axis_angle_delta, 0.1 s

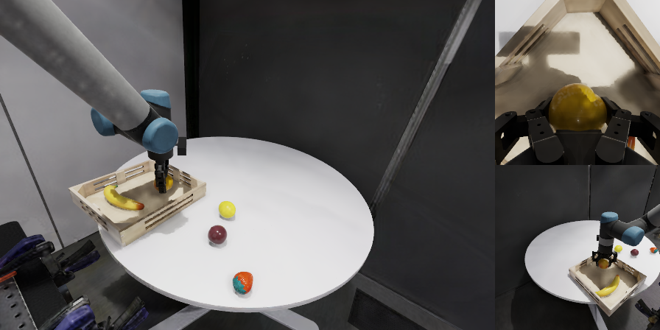R 548 130 48, 0 0 -100, -66 -75 0, 54. Camera 193 -421 472, 75 48 -46, 58 -81 11

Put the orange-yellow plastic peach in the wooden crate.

position: -0.2 0.0 -1.7; rotation: 0.48 0.88 -0.04 0.3; gripper: 1.5
